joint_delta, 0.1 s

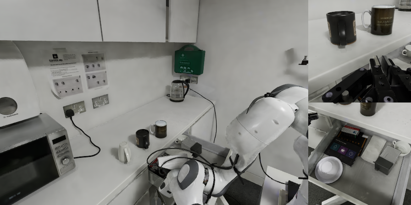R joints 58 33 -19 -116 -89 113 -32, 616 228 37, 79 -59 -16, -60 -80 -1, 11. Camera 225 763 612, 61 -71 -36, -76 -65 -2

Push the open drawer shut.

R531353527326575475516489
